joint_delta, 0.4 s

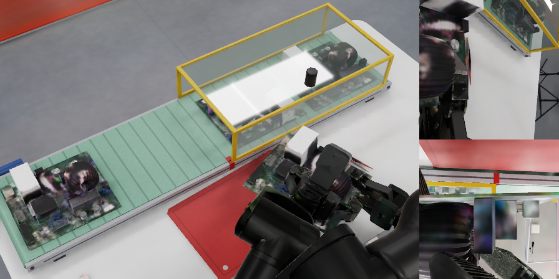R joints 22 -34 37 -112 74 22 -22, 378 -101 102, 93 36 0, 0 0 100, 24. L joints -14 36 -46 -138 22 57 -7, 342 -73 124, 40 -72 -57, -90 -42 -11, 93. Camera -175 512 1128, 57 -32 -76, -49 -87 0

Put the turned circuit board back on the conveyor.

R500500500500500500500476 L489483484529488490497499
